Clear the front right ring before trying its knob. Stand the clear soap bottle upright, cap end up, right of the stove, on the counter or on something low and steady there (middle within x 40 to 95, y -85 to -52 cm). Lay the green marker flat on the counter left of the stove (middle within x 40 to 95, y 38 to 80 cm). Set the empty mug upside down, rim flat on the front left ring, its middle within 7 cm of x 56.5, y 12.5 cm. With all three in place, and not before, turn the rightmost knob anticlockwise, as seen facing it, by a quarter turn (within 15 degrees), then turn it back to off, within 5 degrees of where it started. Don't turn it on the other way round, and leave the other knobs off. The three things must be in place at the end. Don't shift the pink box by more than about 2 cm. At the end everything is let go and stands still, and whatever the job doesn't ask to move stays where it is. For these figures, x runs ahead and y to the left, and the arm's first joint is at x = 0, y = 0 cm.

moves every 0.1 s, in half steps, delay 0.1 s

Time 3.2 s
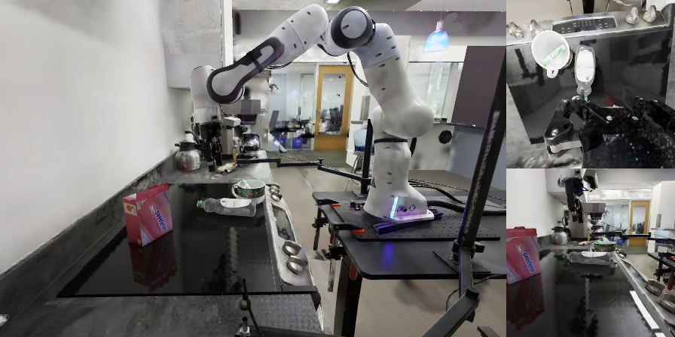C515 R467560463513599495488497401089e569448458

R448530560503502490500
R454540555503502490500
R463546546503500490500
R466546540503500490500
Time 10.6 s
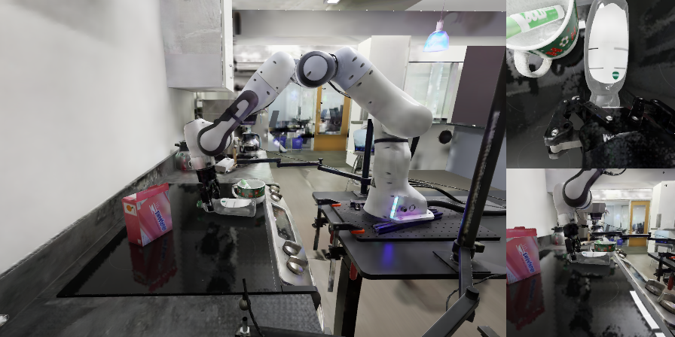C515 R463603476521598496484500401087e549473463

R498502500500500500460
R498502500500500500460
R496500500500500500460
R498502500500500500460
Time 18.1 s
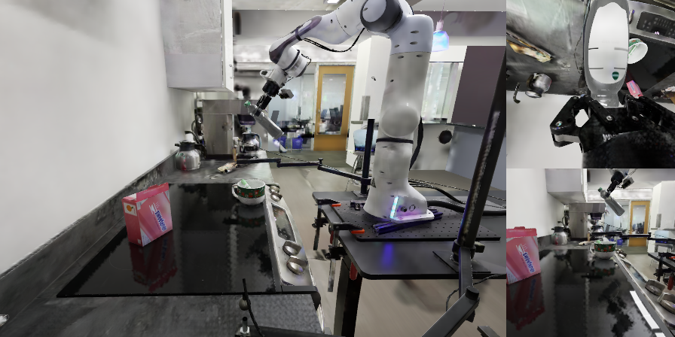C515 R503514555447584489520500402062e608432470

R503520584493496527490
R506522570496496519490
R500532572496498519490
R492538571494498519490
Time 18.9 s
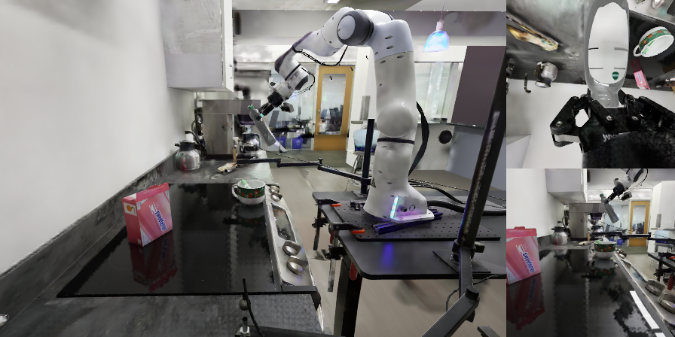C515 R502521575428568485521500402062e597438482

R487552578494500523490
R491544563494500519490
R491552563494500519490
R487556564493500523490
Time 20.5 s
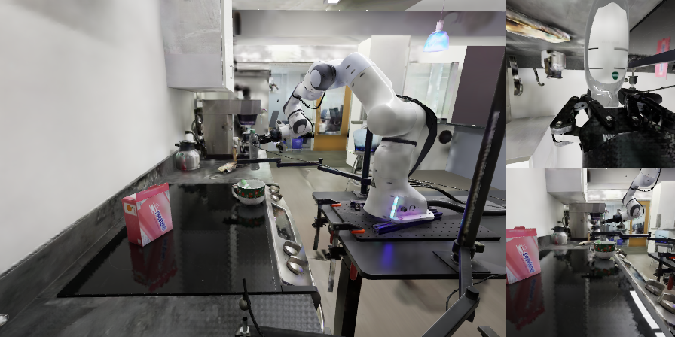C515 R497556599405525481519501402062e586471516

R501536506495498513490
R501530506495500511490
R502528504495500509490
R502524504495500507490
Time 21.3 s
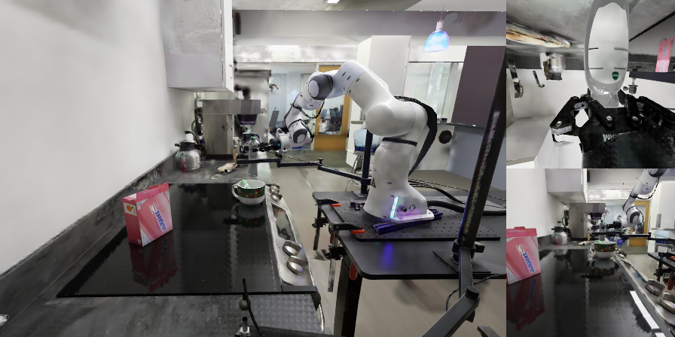C515 R497565600404519481520501402062e586479521

R504510502
R506506501494500503490
R506506501
R506506499
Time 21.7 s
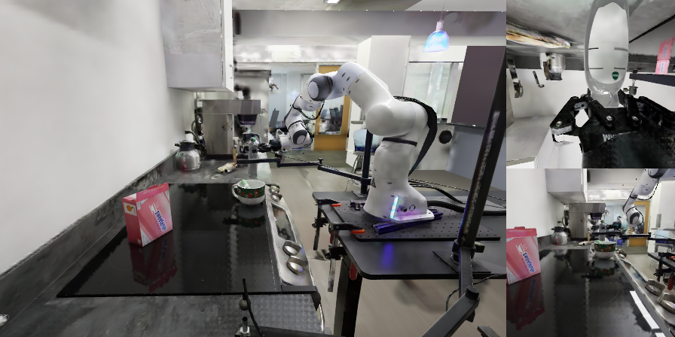C515 R497566600404518480520502402062e586481522

R506506499
R506506499
R506506499
R506506499
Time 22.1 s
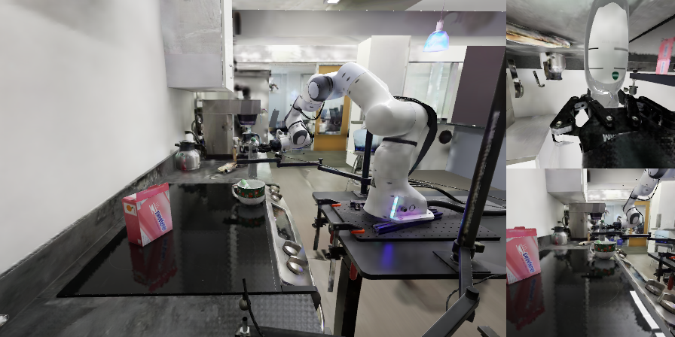C515 R497566600403517481520501402062e586481522

R504506498
R502506496
R502506496
R502504496
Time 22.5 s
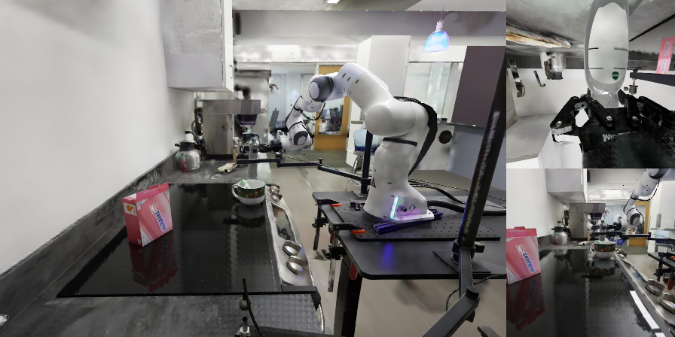C515 R497566601403516481519500402062e587481523

R502504496
R502504496
R502504496
R502504498
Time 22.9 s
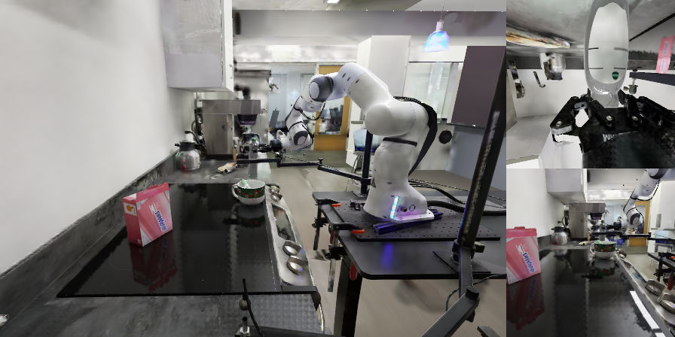C515 R497566600403516480520500402062e587481523

R502504498
R500504498
R500504498500500498527
R500504498500500498527
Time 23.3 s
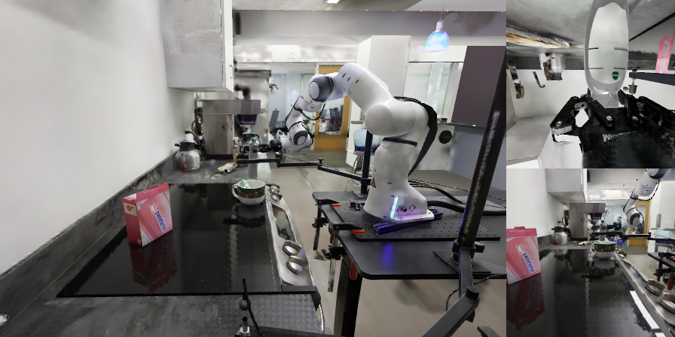C515 R497566600403517480520499402062e587481523

R502504498500500498527
R500500502502502500520
R498494504502504502510
R497490506
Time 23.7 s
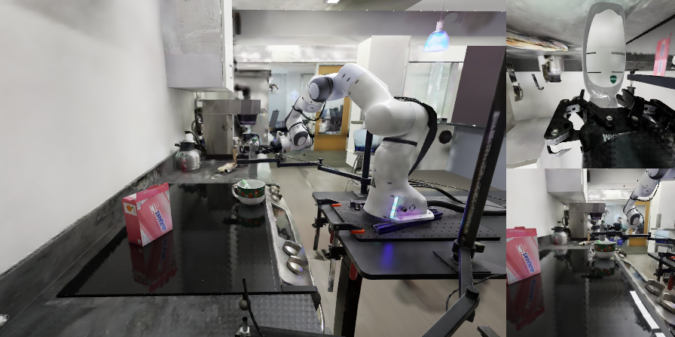C515 R498568599404518479521499402088e587482523

R496488504
R496488504
R496488504
R498490504
R498494502
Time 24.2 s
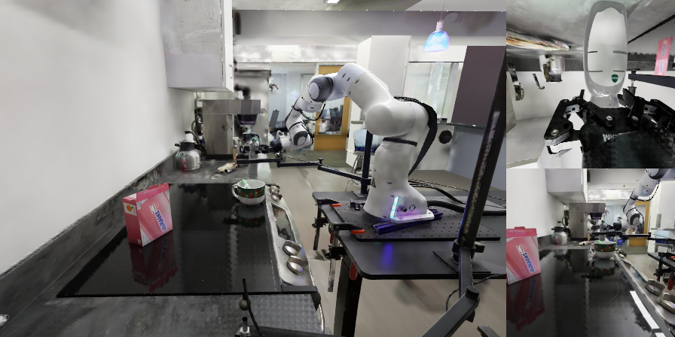C515 R497567600404518480520499402088e587482523

R500498498
R530496503502500496500
R561492507503500490500
R569490508503500488500
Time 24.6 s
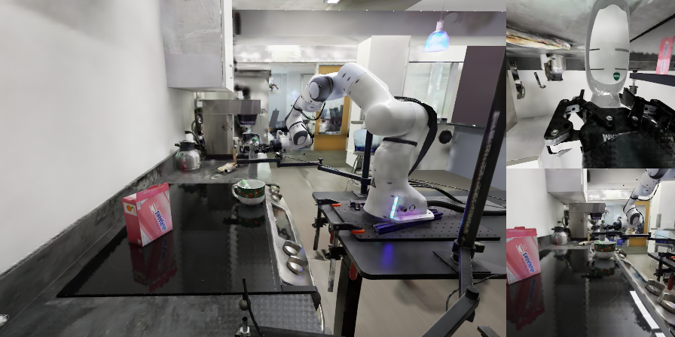C515 R498567601403518481519500402088e587481522

R583478503504498481500
R588468492504496477500
R593462488503496473500
R583432465502496466500
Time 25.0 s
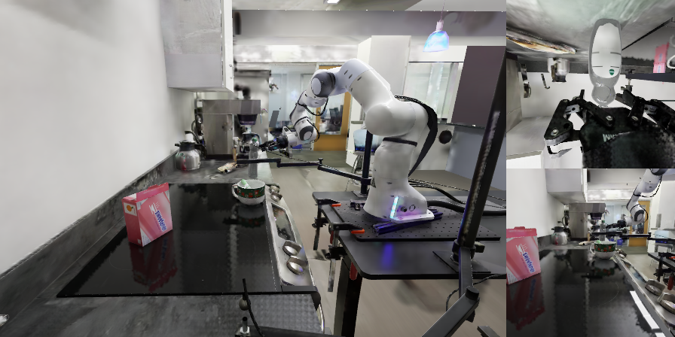C515 R509564604405526483518502402088e589474520

R572406444502498460500
R549384420503498453500
R533370404503500451500
R520380387502502449500
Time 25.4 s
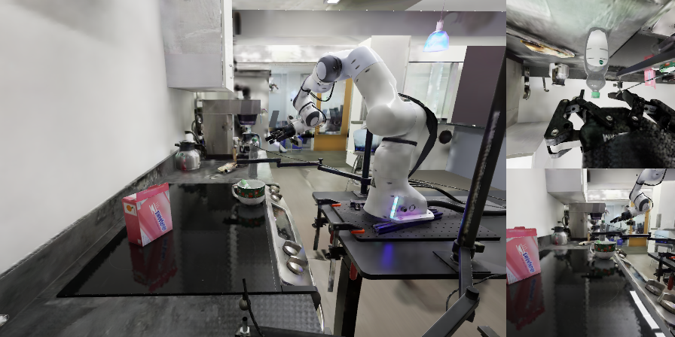C515 R519551600412543483520503402088e592459510

R516396377504506447500
R512426376502508447500
R509448380502508449500
R510470406502508462500
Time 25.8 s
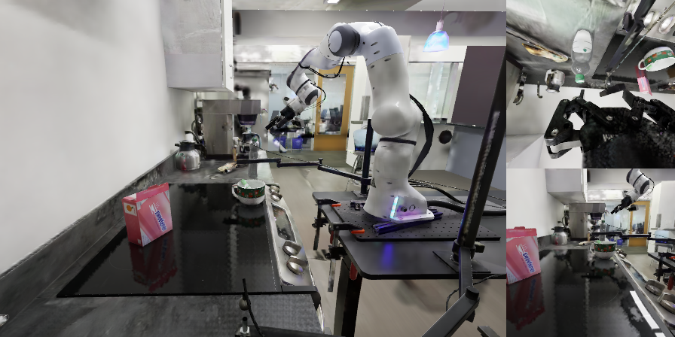C515 R519536585425565487519502402088e597442490

R506488413502508462500
R505498415502510460500
R502502431502510466500
R492502426504510463500
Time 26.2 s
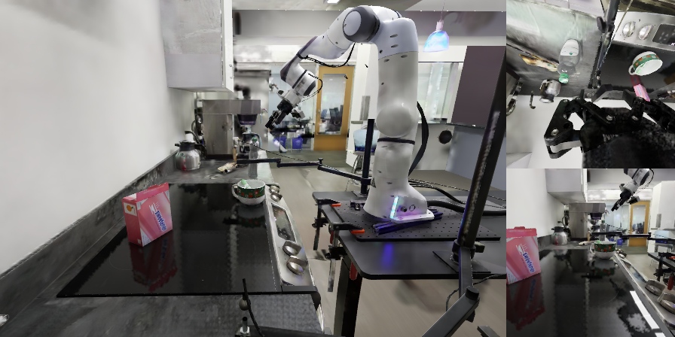C515 R518533572439579490516500401088e603435478

R489504423504512461500
R491504435502510466500
R486502429504512465500
R486504429504514463500
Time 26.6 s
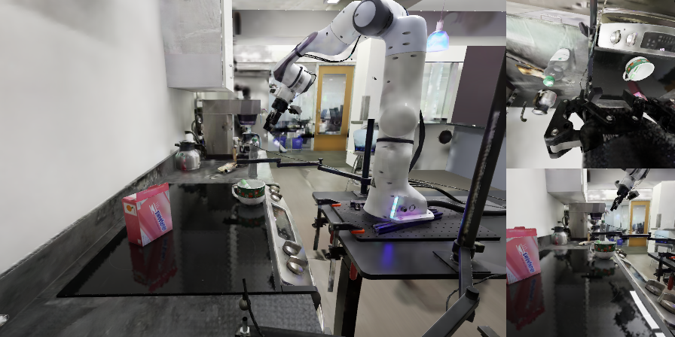C515 R515535560453588493513499401088e606433472

R491504439504512465500
R487508435504516467500
R486512433504520467500
R486514431505522469500
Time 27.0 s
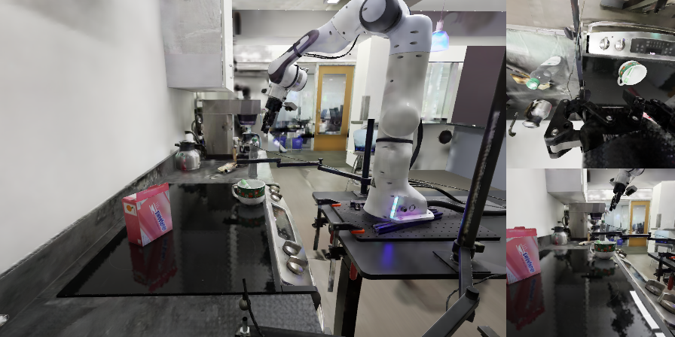C515 R513537549469595496508499400088e607432469

R482518426503524472500
R482522426501528476500
R486524425502532478500
R494516450502526482500
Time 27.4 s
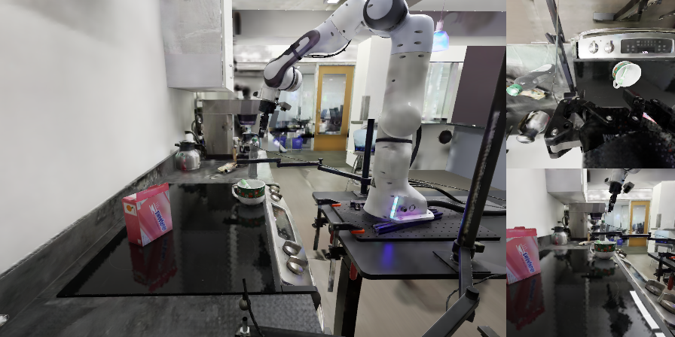C515 R508541536481598499498499400088e607431466

R494520450503528488500
R492524449501532490500
R490528443501536492500
R485534435504540496500
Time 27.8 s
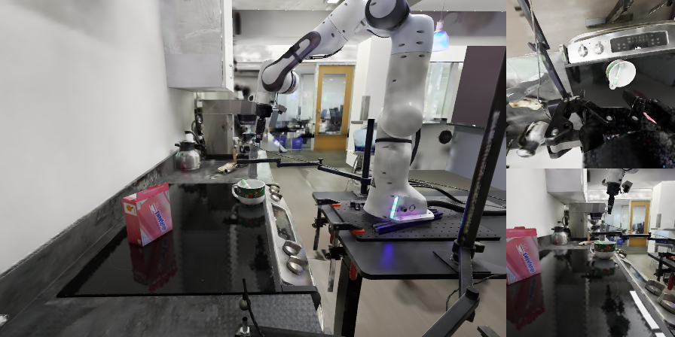C515 R506545525486599500485498401088e606431465

R482538434506544499500
R486534443506540499500
R488536443506540501500
R485536441506542501500
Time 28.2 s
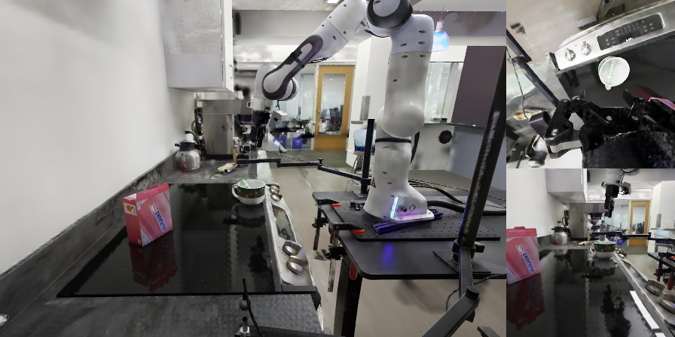C515 R503552514487599502467498405088e605431463

R486532449506538501500
R484536451504536502500
R485536459504534502500
R484536468504532502500
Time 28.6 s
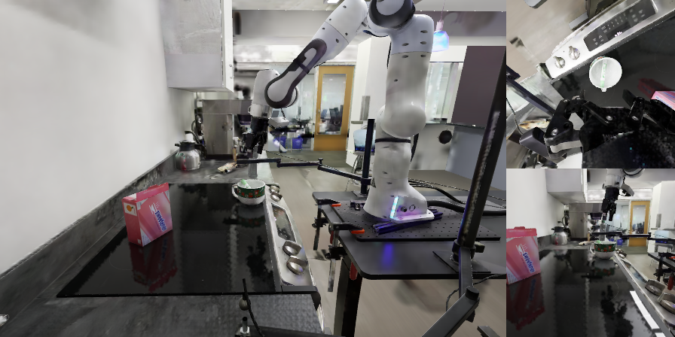C515 R501557504486599506452498412088e604431462

R483534476506528499500
R484526486506522499500
R485526496504516500500
R486524504504510500500
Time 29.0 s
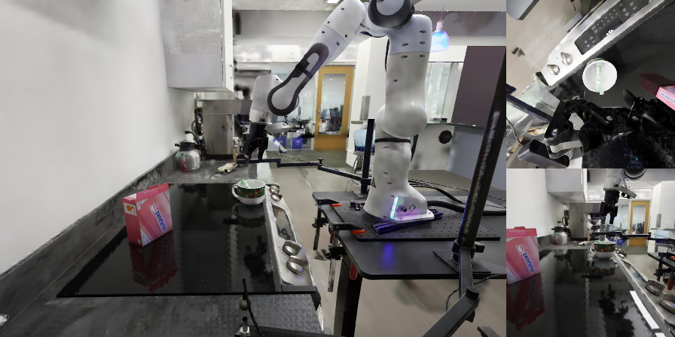C515 R500561498485599508442498418088e602432461

R487526510504508498500
R487526511504508498500
R487526510504506498500
R485524510504506498500
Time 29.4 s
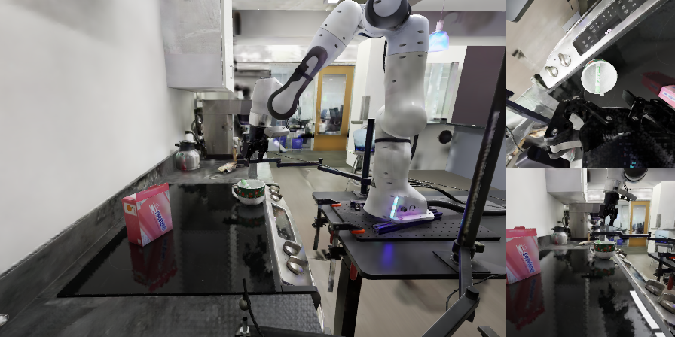C515 R500564498485599509440498420088e600432462

R485522510504506498500
R487516510504506498500
R487510510
R487506510
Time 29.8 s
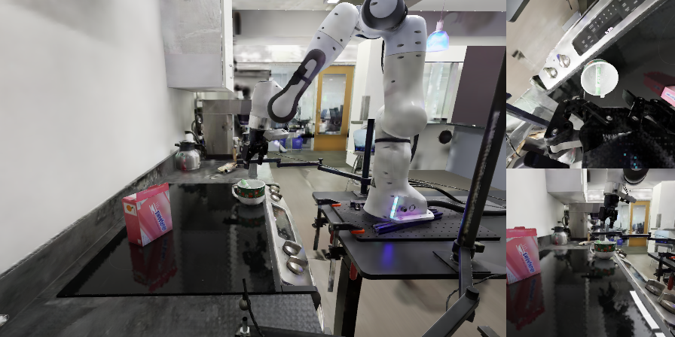C515 R500567498486599509439498420088e598433462

R487504510
R487504511
R487504510
R487502510
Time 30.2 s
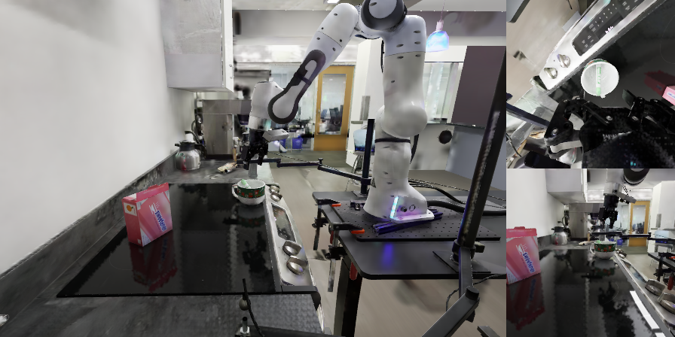C515 R500567498486598510439499421088e597433462

R491502507
R494500505
hold
R504498502
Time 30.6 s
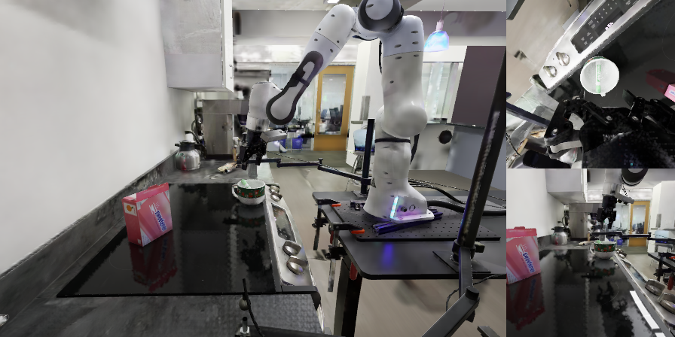C515 R498568499486598511438500422088e595434463

R506498501
R506498501
R506498499
R504498500
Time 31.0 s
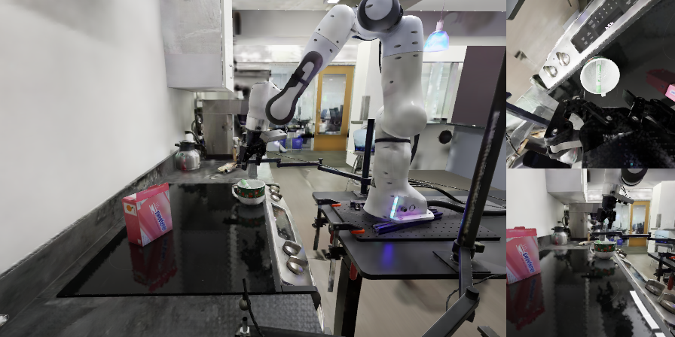C515 R498568499486598511438500422088e595434463

R504496500
R502496500
R502496500
R502496500
R502496498
R502496498
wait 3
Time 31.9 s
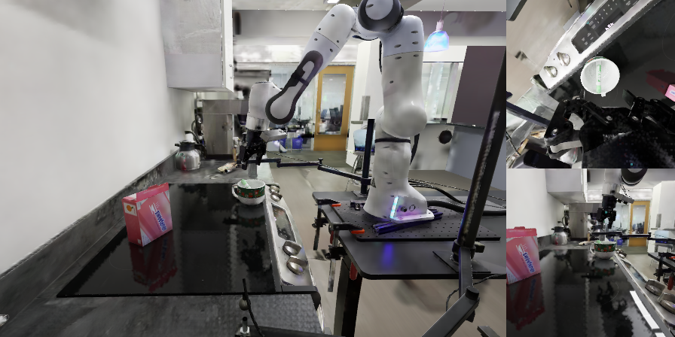C515 R498567499487599511438500422088e595434463

hold
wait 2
R500516500498498500460
R498528502498498500460
R496552502498498500460
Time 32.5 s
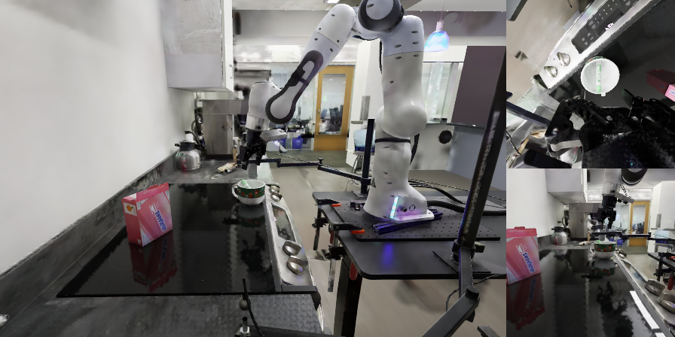C515 R498568499487599511438500422080e595434463

R491572505498498500464
R485586508500498502474
R481590510500498504484
R479580512500500504494
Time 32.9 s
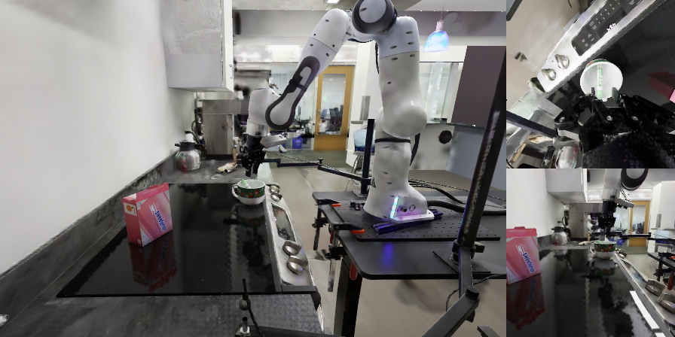C515 R499575498488599510438501421042e591436464

R477568515
R478556517
R476544517
R476538517
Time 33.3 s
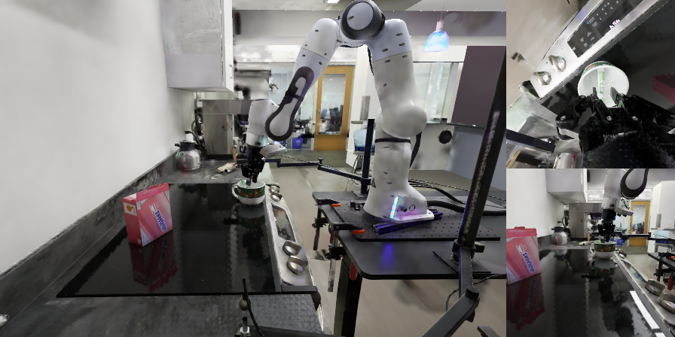C515 R498584498488599510438500421039e584439466

R478532517
R480530516
R480530516
R480532516
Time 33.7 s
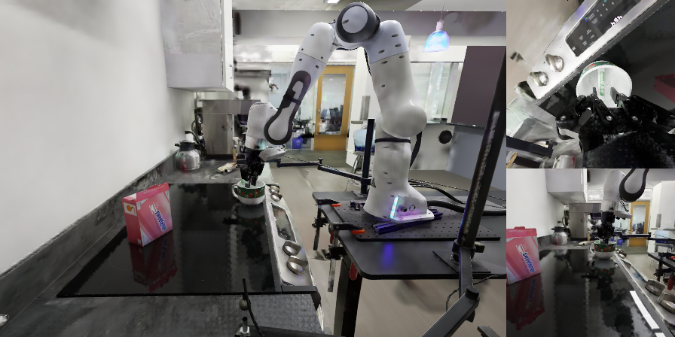C515 R497587499488599510438500421039e581441467

R482530516
R481526514
R483520514
R483514514
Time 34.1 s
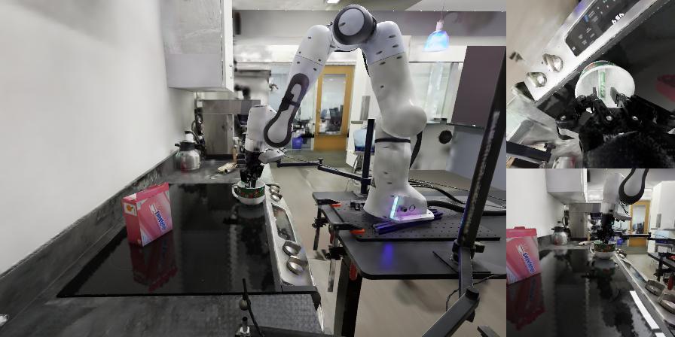C515 R497589499488599510439500421039e579442467

R483512514
R485512514
R485512514
R489512511
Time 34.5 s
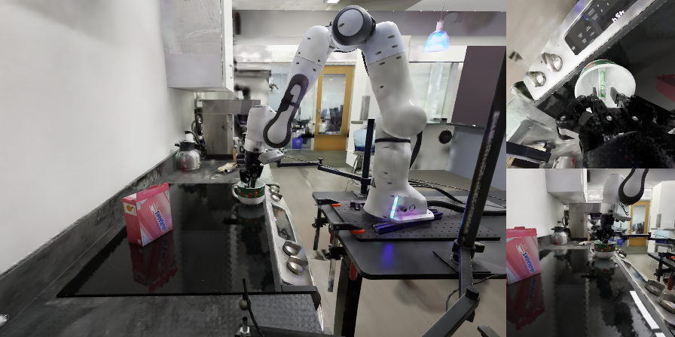C515 R496590500487599510438500421039e578443468

R491510507
R494506501
R496502498
R498498496
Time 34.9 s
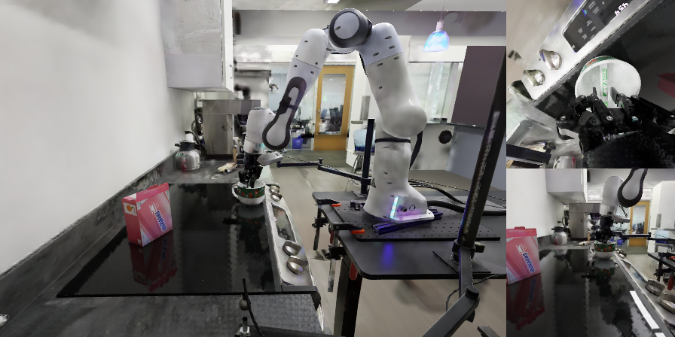C515 R495591501486599510438500422039e576444468

R500496496
R502496498
R504496498
R504498500
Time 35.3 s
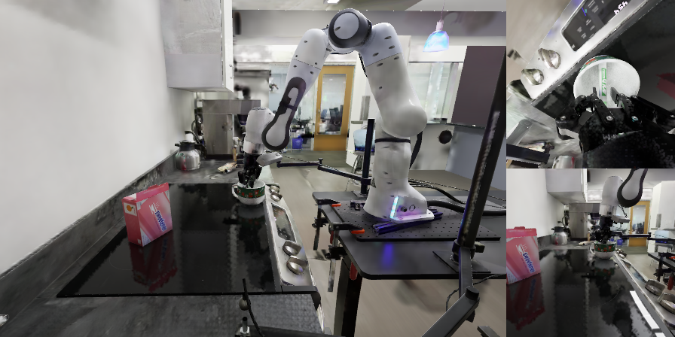C515 R494591501486598511438500421039e576444468

R504498498
R504498498
R504498498
R504498498
R504498498
R504498498
R504498498
R504498498
R504498498
R504498498
R504498500
R504498500
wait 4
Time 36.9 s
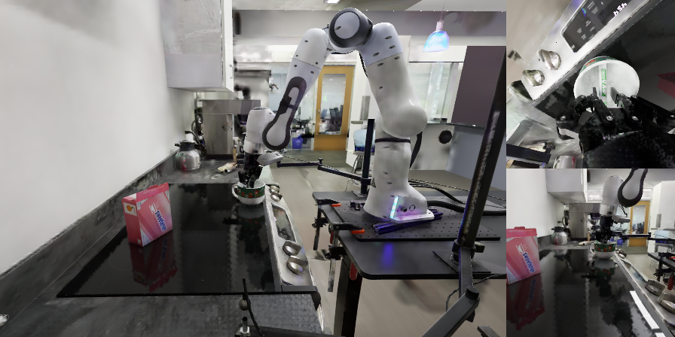C515 R495591501486598511438500422039e577444468

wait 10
R500500500500498500461
R500500500500498500461
R500500500500498500464
R500500500500498500475
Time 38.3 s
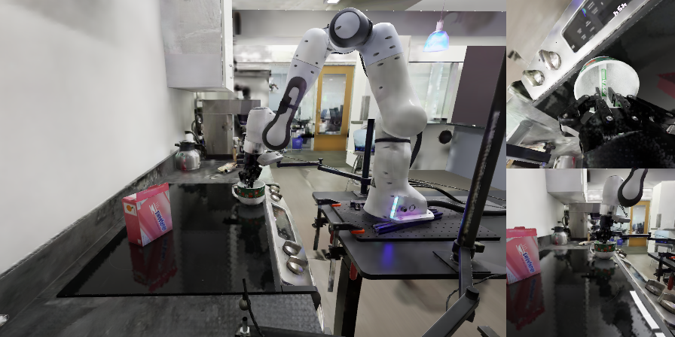C515 R495591501486598511438500422022e577444468

R500500500500498500482
R500500500500498500483
R500500500500500500483
hold
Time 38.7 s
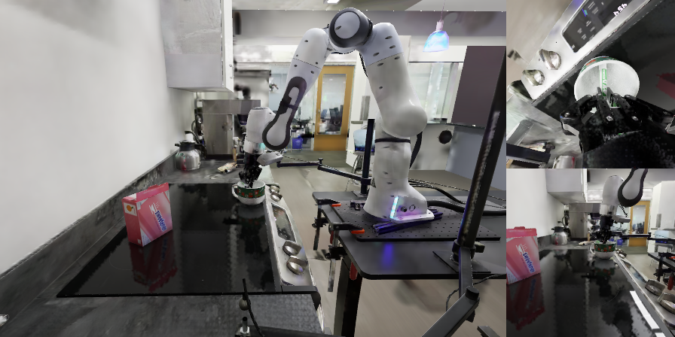C515 R495591501486598511438500421018e577444468

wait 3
R502462500
R504426498
R506380495
R509350493
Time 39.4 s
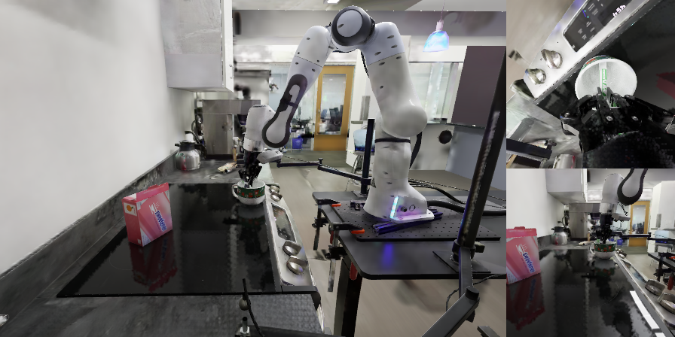C515 R495587501487599511438500422018e580442467

R512344466498500498490
R516352442496502496490
R512400412493502493490
R509446396493506493490
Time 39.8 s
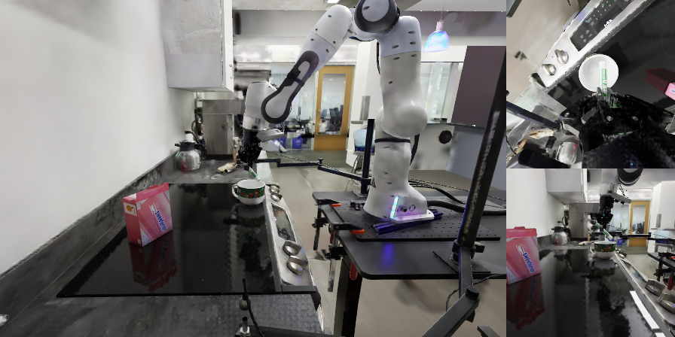C515 R495565498488599510438500422018e594434463

R506484393493508491490
R503504419495510492490
R499510424493510493490
R497508422493512493490
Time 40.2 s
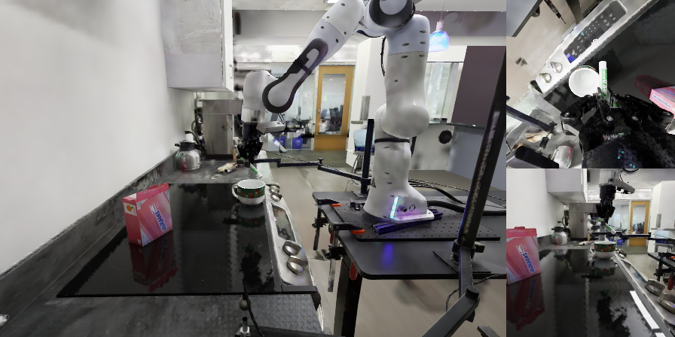C515 R496560483492599506438500422018e600432459

R494508410493512493490
R492504426495510494490
R487504423495510492490
R487504421495512492490
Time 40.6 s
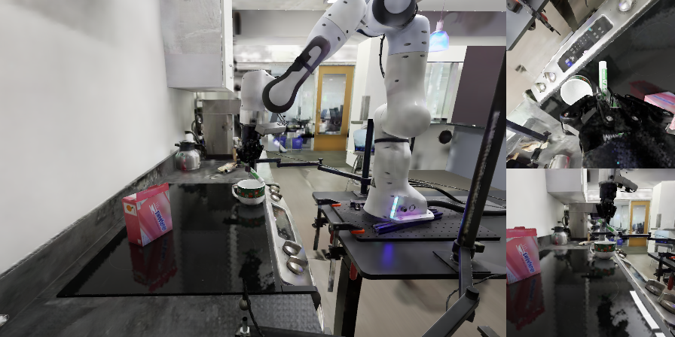C515 R497562472496600503436499423018e599432457

R484504411493514491490
R482504428495512492490
R479506424495512492490
R477508420495512491490
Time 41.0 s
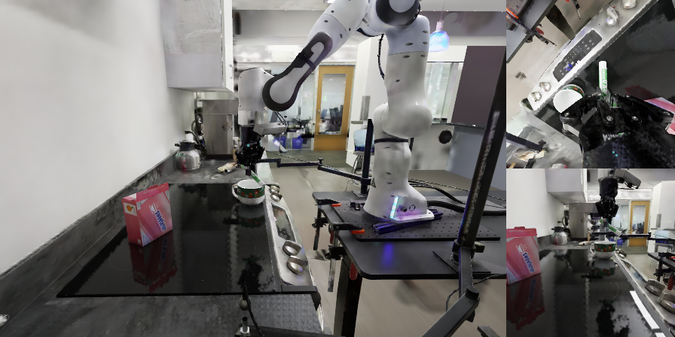C515 R498562460499600500434499425018e599432455

R478510408493512491490
R476510426495510492490
R477512422495512492490
R477512420493512491490
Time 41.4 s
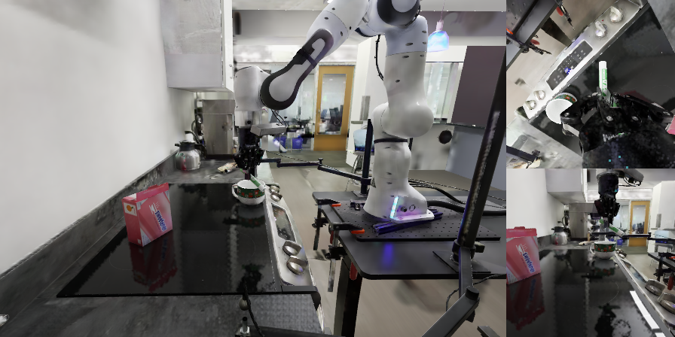C515 R498562448502600496432499427018e597433454

R478512408493514489490
R475510424495512491490
R475512420495512491490
R477512416493512491490
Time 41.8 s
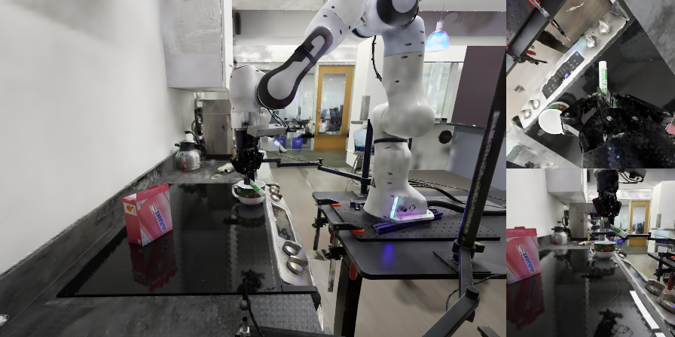C515 R497563437506600493430499429018e594434452

R477512406493512491490
R477512424495512492490
R477512420495512491490
R478512414493512491490
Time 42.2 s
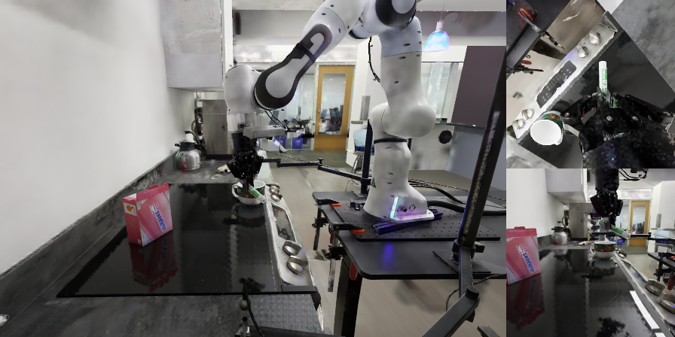C515 R497563425509599489428499430018e591435450

R477514404493512489490
R477512422495512491490
R477514418495512491490
R478514414493512491490
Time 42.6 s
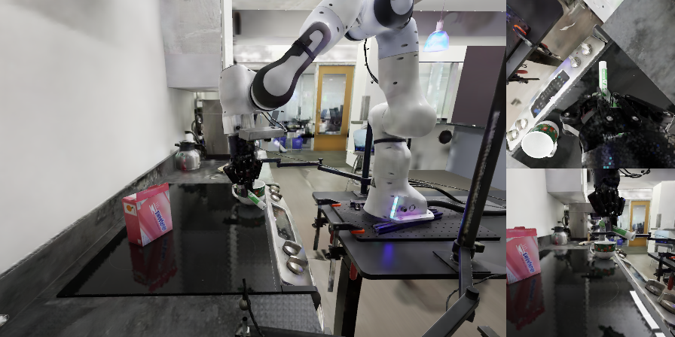C515 R496564414512598485427499432018e588437449

R477514402493514489490
R479514420495512491490
R479516416495512491490
R478520412495512491490
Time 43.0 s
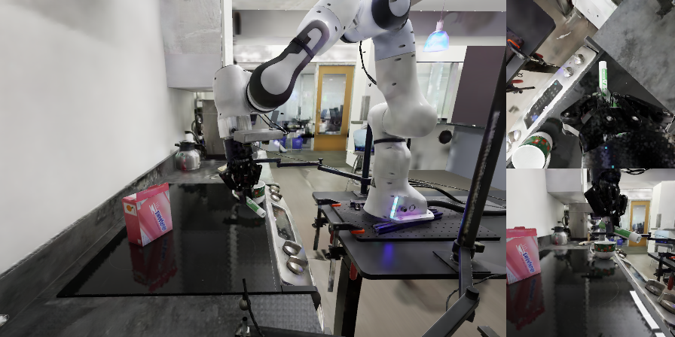C515 R496564402515597481425498434018e584439446

R479522402493514489490
R479520420495512491490
R479526418493512491490
R479530416493514489490
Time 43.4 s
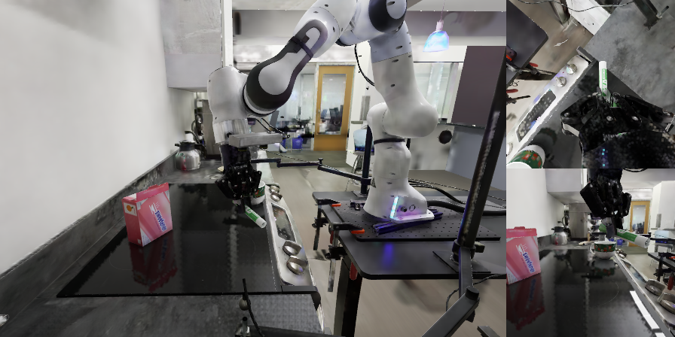C515 R496566390517596477423498436018e580441444

R477534404493514489490
R477530420495512491490
R477538418495512491490
R476544414493514491490
